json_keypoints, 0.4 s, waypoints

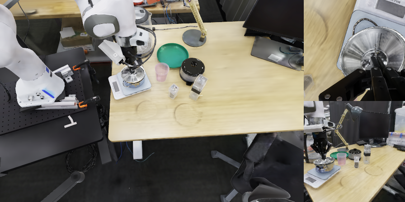R 412 -102 109, -3 -12 -99, -33 94 -10, 4. Camera 332 -597 760, 15 42 -89, 94 -34 0
{"arm": {"points": [414.8, -87.8, 228.3, 415.5, -113.3, 110.5, 407.6, -91.0, 108.0]}}

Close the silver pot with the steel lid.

{"arm": {"points": [415.8, -81.0, 226.7, 416.7, -102.3, 108.1, 409.4, -81.8, 106.4]}}
